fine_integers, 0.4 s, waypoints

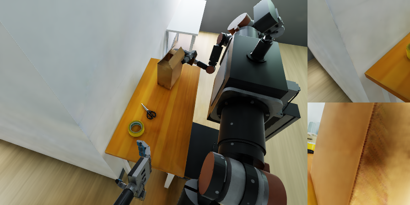R 379 -435 155, 34 93 -16, -85 37 38, 116, tips -100 -30 150, -149 -181 139, -115 -191 139, -83 -203 138. L 390 473 164, 94 -1 -34, -1 -100 2, 144, tips -104 36 147, -157 205 127, -127 221 126, -94 233 127. Camera 194 601 942, 22 -57 -79, -93 -36 0
37896,-43522,15505,-7539,17262,11666,11626,-10000,-3032,15028,-14869,-18074,13864,-11516,-19136,13876,-8318,-20319,13767,38959,47337,16384,25549,36,17980,14399,-10444,3552,14716,-15714,20492,12704,-12668,22128,12642,-9396,23335,12735

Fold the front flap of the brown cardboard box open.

37820,-43568,15458,-7344,17246,11645,14200,-10094,-3416,14946,-16292,-19932,12801,-13142,-21439,12810,-10255,-23288,12560,38959,47334,16384,25548,36,17979,14379,-10444,3549,14716,-15721,20503,12696,-12683,22152,12626,-9408,23355,12724
